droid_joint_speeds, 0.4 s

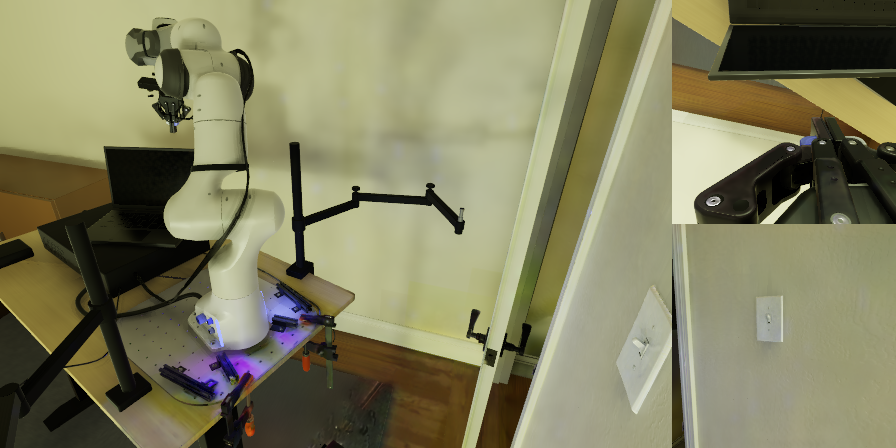R joints 133 23 26 -76 -5 101 35, -623 285 382, -9 -7 -99, -83 -54 11, 0. Camera 667 -485 734, -53 71 -46, 80 60 0

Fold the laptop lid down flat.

[-0.02, 0.01, 0.00, -0.17, -0.01, 0.17, -0.01, 1.00]
